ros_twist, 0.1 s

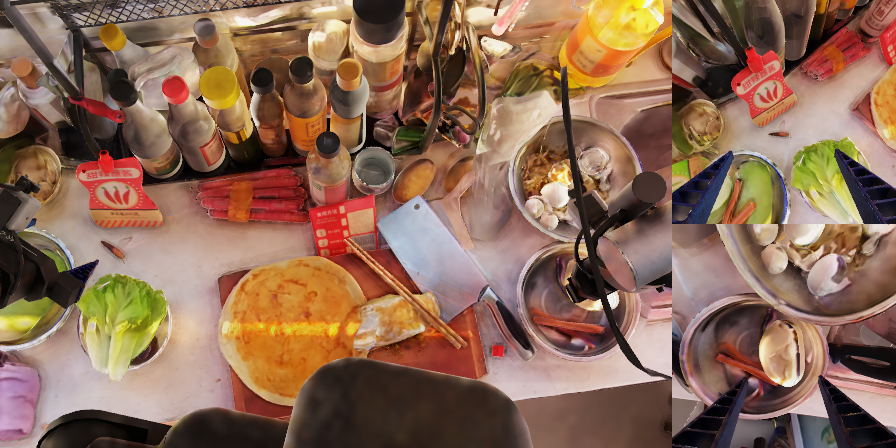R 345 -326 105, 6 -7 -100, 59 -80 9, 72. L 242 417 199, 52 -22 -83, -38 -93 1, 103. Camera 137 27 1096, 21 4 -98, 18 -98 0

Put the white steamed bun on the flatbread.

right_twist: {linear: {x: -0.005, y: -0.005, z: -0.118}, angular: {x: -0.01, y: 0.07, z: -0.08}}
right_gripper: {position: 0.071}
left_twist: {linear: {x: 0.000, y: 0.000, z: 0.000}, angular: {x: 0.00, y: 0.00, z: 0.00}}
left_gripper: {position: 0.103}
